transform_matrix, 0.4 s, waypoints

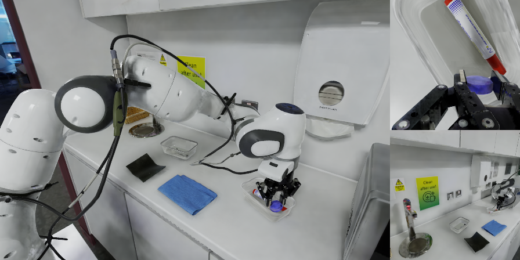R 609 -344 49, 9 2 -100, 73 -68 6, 38. Camera 46 -538 574, 65 63 -43, 69 -72 -2
matrix: 0.680 0.727 0.095 0.609 0.729 -0.684 0.017 -0.344 0.078 0.057 -0.995 0.049; gripper: 0.038

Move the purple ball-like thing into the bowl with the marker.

matrix: 0.677 0.722 0.144 0.616 0.726 -0.687 0.034 -0.343 0.124 0.081 -0.989 0.031; gripper: 0.000
